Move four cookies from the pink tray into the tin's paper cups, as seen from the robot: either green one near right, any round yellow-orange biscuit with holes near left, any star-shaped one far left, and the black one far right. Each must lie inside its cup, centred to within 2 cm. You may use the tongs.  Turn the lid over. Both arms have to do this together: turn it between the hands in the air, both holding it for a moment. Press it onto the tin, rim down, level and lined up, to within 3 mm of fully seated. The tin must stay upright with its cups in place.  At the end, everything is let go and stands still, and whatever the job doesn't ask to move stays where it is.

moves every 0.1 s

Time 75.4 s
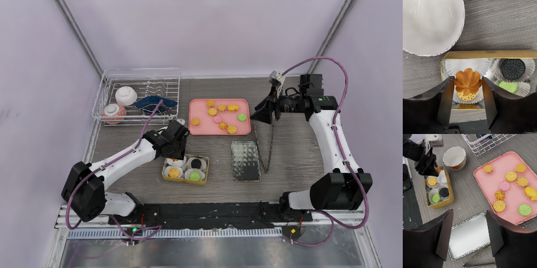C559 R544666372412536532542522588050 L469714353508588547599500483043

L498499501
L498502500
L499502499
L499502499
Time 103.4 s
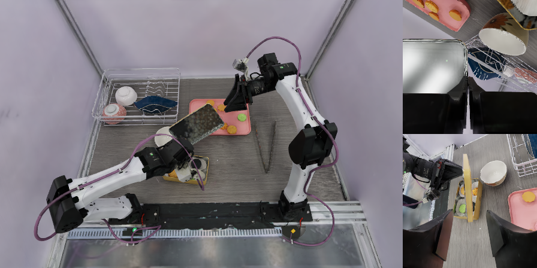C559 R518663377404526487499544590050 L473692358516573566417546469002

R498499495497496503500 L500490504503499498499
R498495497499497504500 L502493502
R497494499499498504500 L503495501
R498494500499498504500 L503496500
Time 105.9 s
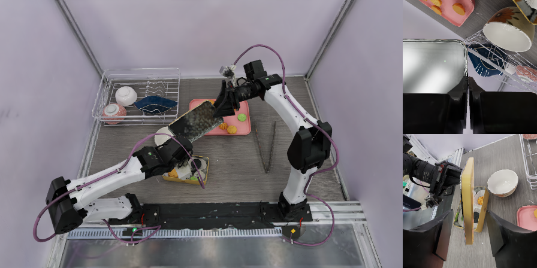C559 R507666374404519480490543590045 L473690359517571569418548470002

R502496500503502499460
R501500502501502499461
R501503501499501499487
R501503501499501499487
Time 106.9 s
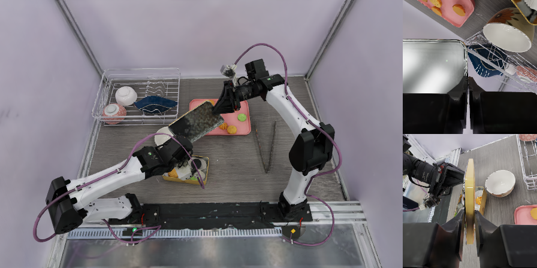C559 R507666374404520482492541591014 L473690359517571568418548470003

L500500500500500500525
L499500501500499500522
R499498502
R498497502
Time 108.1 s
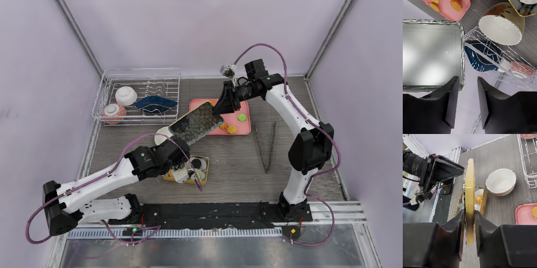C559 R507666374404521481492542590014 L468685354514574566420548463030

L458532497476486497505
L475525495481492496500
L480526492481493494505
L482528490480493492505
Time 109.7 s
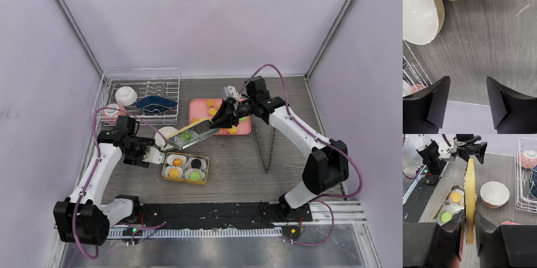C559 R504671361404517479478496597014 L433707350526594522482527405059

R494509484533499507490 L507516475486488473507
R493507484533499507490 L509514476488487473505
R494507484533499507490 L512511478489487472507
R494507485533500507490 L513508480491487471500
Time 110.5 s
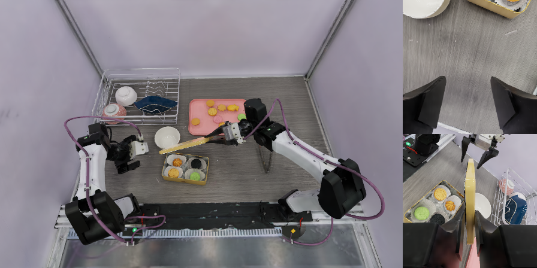C559 R500676347404516478472442577014 L428709345550582528526516405072

R495509486532500507490 L515495491499486470506
R495509486532501508490 L515493493501485469500
R495509486532501508490 L514491495503484469506
R495510487532501508490 L514489496504484469500
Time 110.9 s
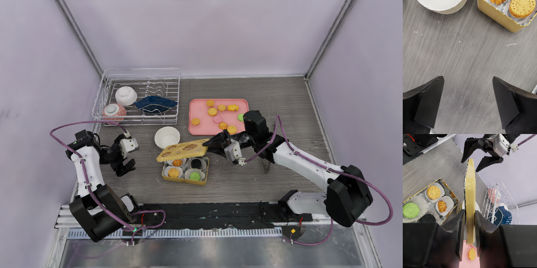C559 R498679341404516477473422557014 L425707345558571539546511412078

R495512489532501508490 L512487498506484470506
R496515490532501509490 L511485500507484471500
R496526491532501509490 L512486501507487474500
R497533493533501509490 L513486502507490477500
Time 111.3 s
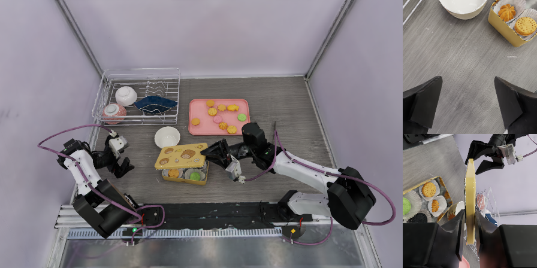C559 R497685335404516476476409533014 L422704345561560553562506422082

R498539498529502508490 L515489501505494481500
R498540504525503507490 L516493500504497484500
R498538507520504506490 L517495499503499486500
R498529507517504506490 L517496498502499487500
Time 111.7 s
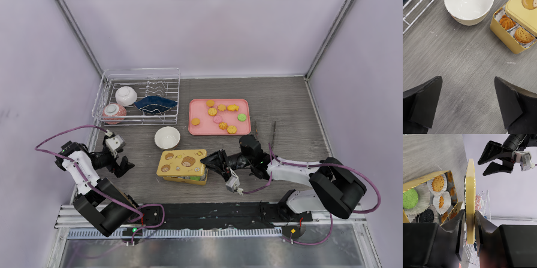C559 R496699334404518476478404515014 L423703346562555556565505424082

R499515506514504506490 L516497498502499488500
R499510505512504506490 L515497498502499488500
R500509504511504505490 L513497499502500490500
R501514503509504503490 L509495501502500492500
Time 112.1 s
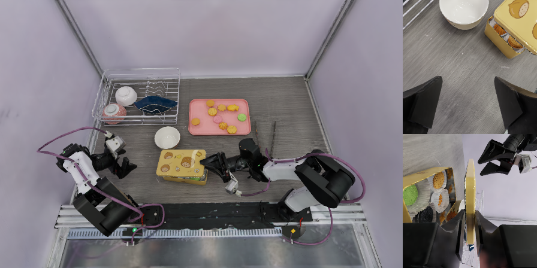C559 R496703334404515477483402506014 L425703345565551556565500424082

R502516502507504501490 L506495502502500495500
R502513502506504501490 L503497501502500497500
R502512502505504501490 L501499501
R502513502505504501490
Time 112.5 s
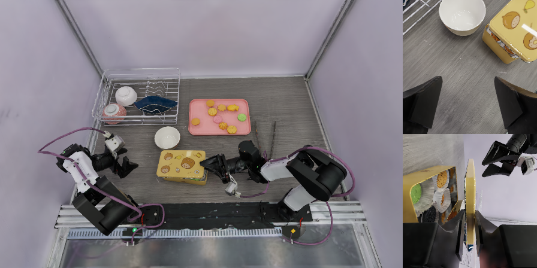C559 R495706334404515477484401501014 L427702345567547557565499424082

R502514502504504500490
R503512502504504500490
R503508502503504500490
R503506501502504500490
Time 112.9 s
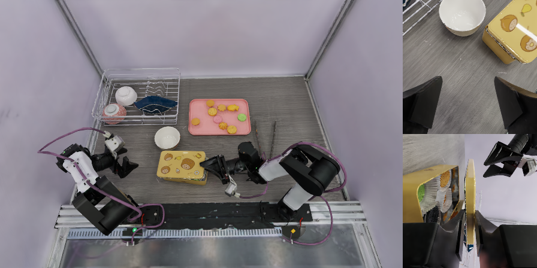C559 R495708335404515477485401498014 L427702345568547557565498424082

R503505501501505499490
R504506501500505499490
R504507501500505498490
R503506501500504498490
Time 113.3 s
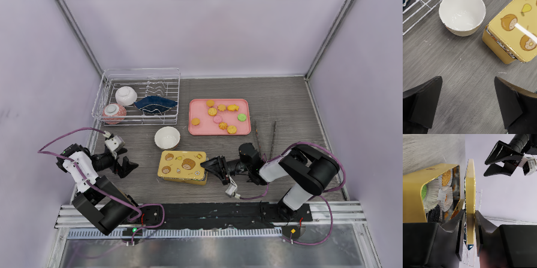C559 R496709334403515479485401498014 L427702345568547557565498424082

R501503502500503499490
hold
hold
hold
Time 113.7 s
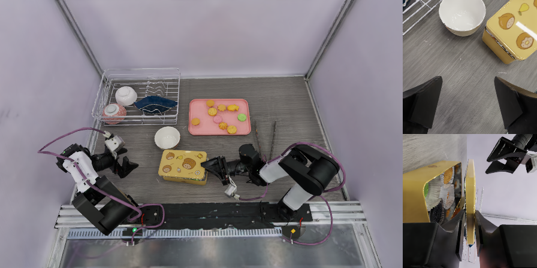C559 R496709335403516482484401498014 L427702345568547557565498424082

hold
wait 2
R500502498500500501490
R500505498501501501490
R500512498
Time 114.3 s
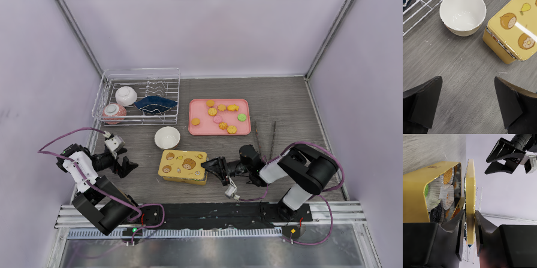C559 R496710334403515482485401498014 L427702345567547557565499424082

R500517500
R499515502
R499511503
R499504503
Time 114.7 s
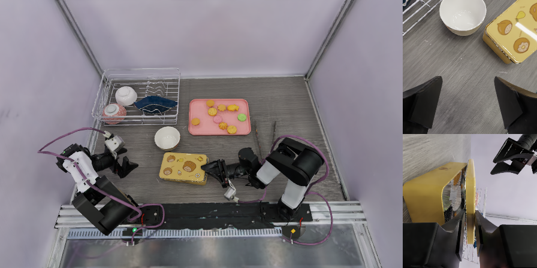C559 R496715334403516482484401498014 L426702345567547557565499424082

R500503502
hold
hold
R503502504
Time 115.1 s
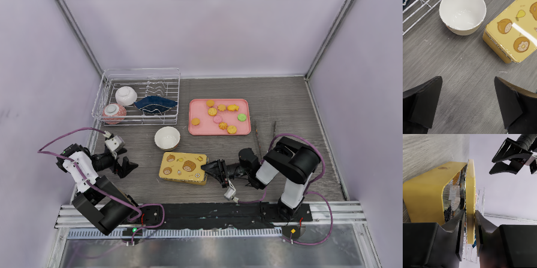C559 R496715334403515482485401497014 L426702345567547557565499424082

R505503506499502500490
R505503505 L505500501496497501500
R504502504 L510501501493495502500
R503503505497501500490 L516502502490492503500
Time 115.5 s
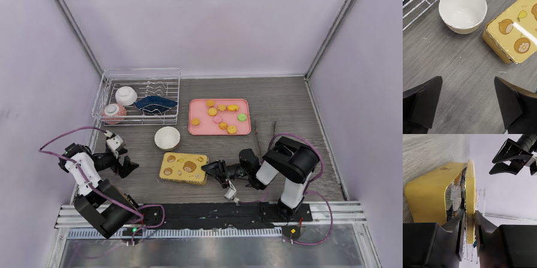C559 R497715334403515482485401497014 L428703345566550556566497425082

R502504505495502500490 L518502503487490503500
R503505505495501500508 L517504506484486502500
R503505504496501500500 L516505508482483501500
R504505504496501500514 L516506509481480502500
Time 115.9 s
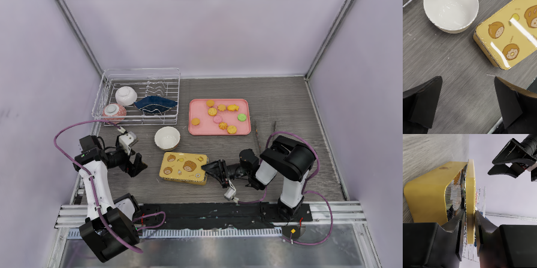C559 R496716335402513483487401499015 L436704344560561552570490430082

R504504503497501499506 L517505511480478503500
R511504502497501499500 L516504512480476504500
R517503501 L516504514481475505500
R522499501 L515502516482474506500
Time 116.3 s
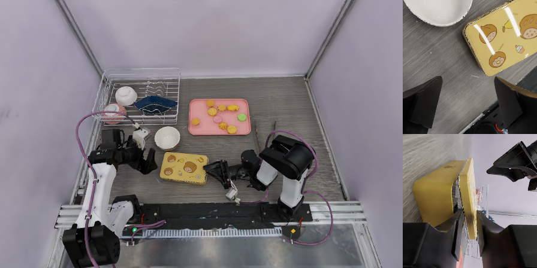C559 R499718334402514484485401502020 L445708342551575542579479442082

R522494500 L515498519484474507500
R521480499 L516493523486474507500
R521473497 L518489525488474507500
R516482496 L521490524490475506500
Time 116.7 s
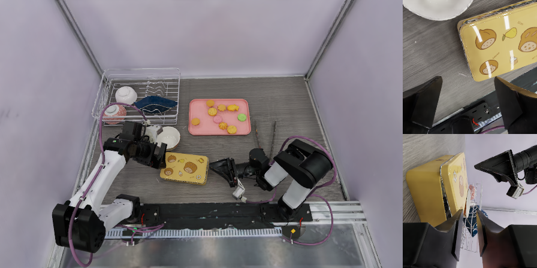C559 R505709335402510486490401498020 L451711343537588530589475462082

R511496495497497497500 L521492522491477505500
R506515495493497494500 L517493518494481504500
R505519497493498493500 L514495515497485502500
R504514499495499495500 L512496513500488501500
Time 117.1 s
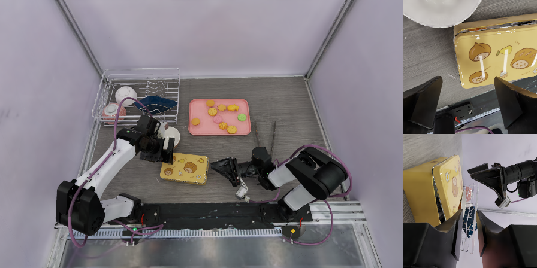C559 R506708334402511484489401499020 L457713345528593524595477478082

R504512500496500496500 L512496512502491501500
R503508500497500498500 L512496513503494501500
R502505500 L511495514504495500500
R501503499 L511495516505496500500
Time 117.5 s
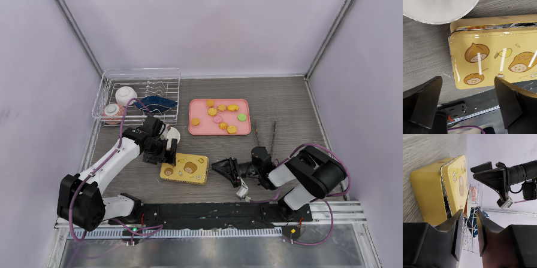C559 R507711334402513483486401502020 L459715344525594521596478483082

L512494517506496499500
L513494517506497499500
L511493517506497499500
L509491517507497499500
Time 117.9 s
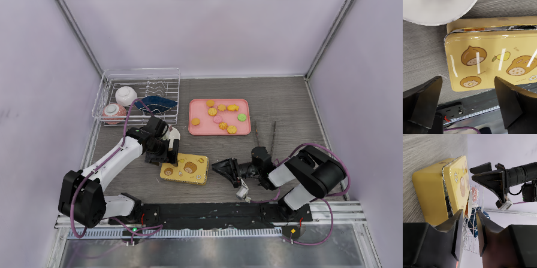C559 R507711334402513483486401502020 L460716343524595519597478486082

L507490517508498499500
L507489517508499498500
L507489517508499498500
L506489516508499498500
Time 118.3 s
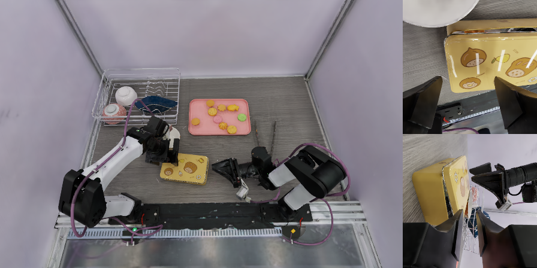C559 R507711334402513483486401502020 L461716344524595520597478486082

L506489515507499499500
L505490512506500499500
L503494508504500499500
L500498503
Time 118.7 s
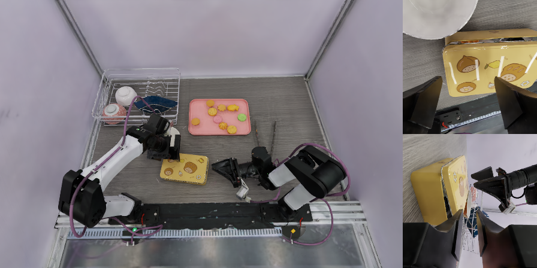C559 R507710334402513483487401501020 L463714348526593526596478485082

hold
L498501498
L498501498
L498501498
L499501498
L499501498
L499501498
L499501498
L499501498
L500501497
L499501497
L499502498
